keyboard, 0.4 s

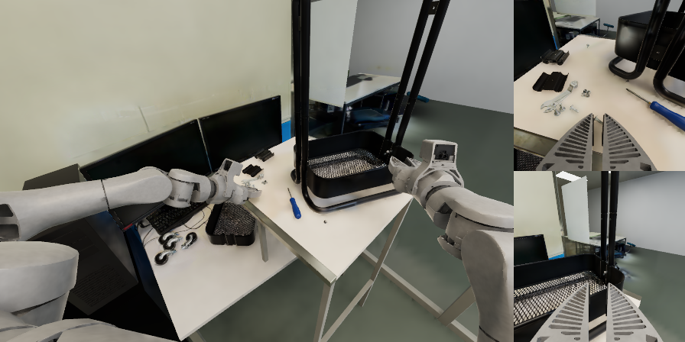R 383 361 504, 27 28 92, 96 0 -28, 29. L -48 517 595, 51 62 60, 78 -4 -62, 16. Base. Head 13 36. Camera 547, -5 58 82, 100 9 0

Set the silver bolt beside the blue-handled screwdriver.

R> x1 L> d3 r4 s5 i2 q16 l3 x5
